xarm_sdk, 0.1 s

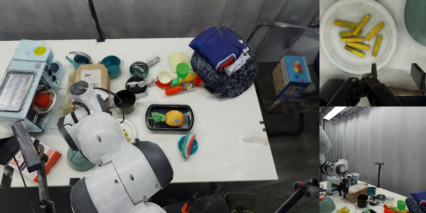R 524 310 118, 0 0 -100, -24 97 0, 57. Camera 105 34 1136, 45 0 -89, 0 -100 0
arm.set_servo_cartesian([524.2, 310.1, 117.8, -179.9, 0.1, -166.3])
arm.set_gripper_position(544)

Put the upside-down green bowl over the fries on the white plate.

arm.set_servo_cartesian([520.3, 314.3, 130.8, -179.9, 0.0, -161.3])
arm.set_gripper_position(798)
